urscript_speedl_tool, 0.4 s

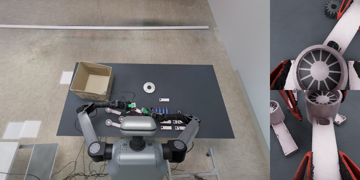R 76 1164 250, -75 56 34, 42 1 91, 32. L -9 1148 287, 58 81 9, 14 1 -99, 81. Camera 1246, 1 92 39, 100 -2 0

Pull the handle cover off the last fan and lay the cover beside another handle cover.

speedl(in_tool([0.000, 0.000, 0.000, 0.00, 0.00, 0.00]), a=5) # right
rq_move(255) # right
speedl(in_tool([-0.011, 0.000, 0.017, -0.08, -0.02, 0.11]), a=5) # left
rq_move(39) # left
